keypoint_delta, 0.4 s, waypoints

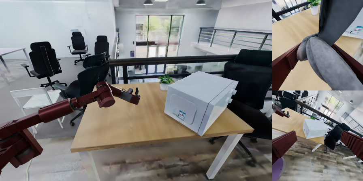R 477 30 127, -1 40 91, 89 -41 20, 92. L -16 438 635, 45 65 61, 81 0 -59, 55. Base. Head 0 30. Camera 656, 0 50 86, 100 0 0

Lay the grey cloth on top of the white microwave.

R500500500500500500500499499 L548384456456498537519498483 B500500500 E500500
